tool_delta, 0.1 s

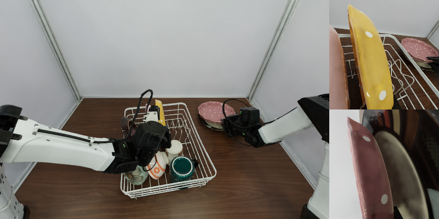R 303 538 556, -21 48 85, 13 88 -47, 17. L -2 426 403, 34 32 89, 93 -27 -26, 17. Camera 582, 0 63 77, 100 0 0

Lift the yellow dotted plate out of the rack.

R500500500500500500483 L532506490497509492483
